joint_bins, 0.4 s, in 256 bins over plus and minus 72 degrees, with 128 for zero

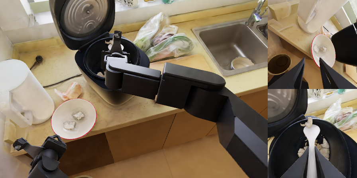R joints -68 0 75 -64 -84 -75 17, 652 -3 203, 79 -12 -59, -26 -95 -15, 16. L joints 0 -3 9 116 27 32 -60, 408 284 102, 78 0 -62, 42 -74 53, 40. Camera 113 71 773, 54 -15 -83, -27 -96 0

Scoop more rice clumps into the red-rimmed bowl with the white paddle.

131 126 126 130 129 128 123 0 128 128 128 128 128 128 128 103
